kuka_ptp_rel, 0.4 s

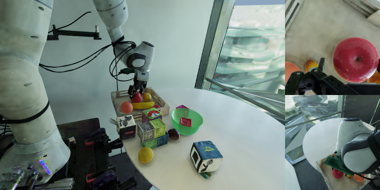R joints 19 23 12 -127 17 148 76, 450 309 50, -13 20 -97, 86 50 -1, 88. Camera 189 -449 493, 33 82 -47, 93 -36 4

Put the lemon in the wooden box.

PTP_REL {A1 -6.30, A2 -13.17, A3 -2.05, A4 -9.73, A5 2.29, A6 -4.31, A7 -4.15}
GRIP(87.0)
